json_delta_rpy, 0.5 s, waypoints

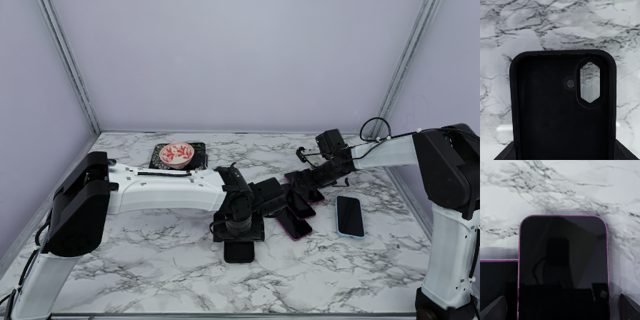R 432 -223 22, 43 32 -84, 44 -89 -11, 89. L 224 -8 50, 33 -2 -94, 0 -100 2, 74. Camera -180 -1 645, 76 -1 -65, 0 -100 1

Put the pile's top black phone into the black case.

{"right": {"position": {"x": 0.0, "y": -0.1, "z": 0.0}, "rotation": {"roll": 0.1, "pitch": 0.0, "yaw": 0.0}, "grip": 0.95}, "left": {"position": {"x": -18.9, "y": -38.8, "z": -8.5}, "rotation": {"roll": 2.6, "pitch": -0.9, "yaw": 1.1}, "grip": 0.68}}
